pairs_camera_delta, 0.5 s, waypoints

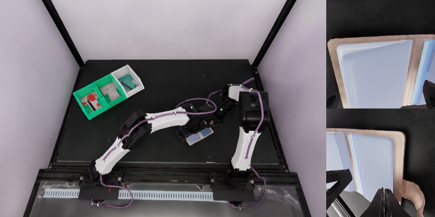R 242 93 1028, -51 69 52, 72 1 69, 0. L 148 129 1006, 15 43 89, 86 -51 10, 89. Camera 956, -2 -51 -86

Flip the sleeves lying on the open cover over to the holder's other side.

R: position x=-2 y=+2 z=+11 rotation rx=+1.8 ry=-0.9 rz=-0.6 | L: position x=+17 y=-27 z=-27 rotation rx=+5.6 ry=+9.0 rz=-4.9 grip=+1
